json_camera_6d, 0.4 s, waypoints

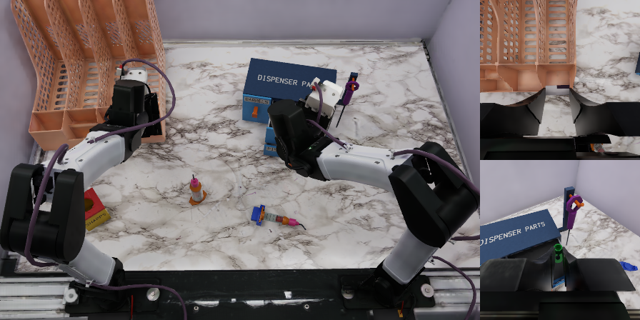R 199 -111 952, 54 -63 57, 84 47 -28, 16. L -243 -98 1001, -8 -39 92, 100 -8 5, 50. Camera 917, 1 -50 -87
{"right": {"position": [0.199, -0.111, 0.952], "rotation": [0.087, -0.626, -0.775, 0.838, 0.466, -0.282], "gripper": 0.016}, "left": {"position": [-0.243, -0.098, 1.001], "rotation": [-0.053, -0.919, -0.389, 0.996, -0.079, 0.049], "gripper": 0.050}}

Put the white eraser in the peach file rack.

{"right": {"position": [0.199, -0.115, 0.949], "rotation": [0.101, -0.602, -0.792, 0.833, 0.487, -0.263], "gripper": 0.000}, "left": {"position": [-0.244, -0.097, 1.001], "rotation": [-0.052, -0.922, -0.384, 0.995, -0.080, 0.056], "gripper": 0.009}}
